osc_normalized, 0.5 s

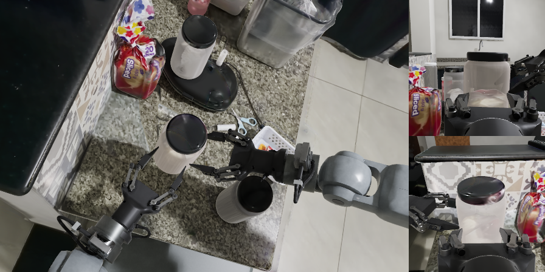R 346 158 236, 1 88 -47, 100 -1 0, 71. L 306 210 231, 95 -30 -3, -30 -95 2, 72. Camera 64 252 985, 39 -12 -91, 27 -93 24

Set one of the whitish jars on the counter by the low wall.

[0.057, 0.360, -0.297, 0.003, 0.012, 0.162, -0.54, 0.039, 0.322, -0.296, 0.007, 0.003, 0.157, -0.55]
